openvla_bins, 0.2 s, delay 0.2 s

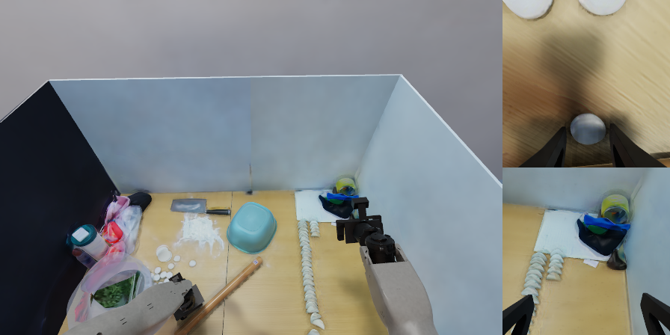R 340 180 831, 7 -15 99, 99 -12 -9, 89. L -221 507 904, -4 63 78, 82 -42 39, 35. Base. Camera 1020, 0 -68 -73

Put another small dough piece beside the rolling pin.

128 128 128 128 128 128 253 126 124 123 128 128 129 101 128 128 128
